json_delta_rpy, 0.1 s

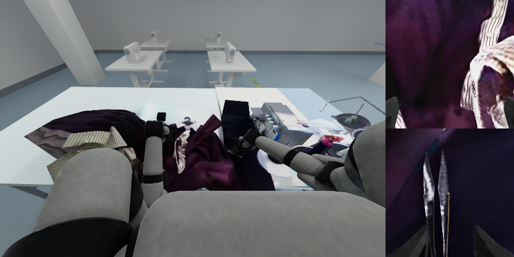R 518 -221 53, 28 4 -96, 71 -68 18, 37. L 516 211 199, 59 1 -80, 2 -100 0, 89. Base. Camera 64 57 706, 71 0 -70, 0 -100 0

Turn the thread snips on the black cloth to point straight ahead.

{"right": {"position": {"x": -1.9, "y": 2.2, "z": -2.2}, "rotation": {"roll": 0.2, "pitch": 0.2, "yaw": 0.0}, "grip": 0.40}, "left": {"grip": 1.00}}
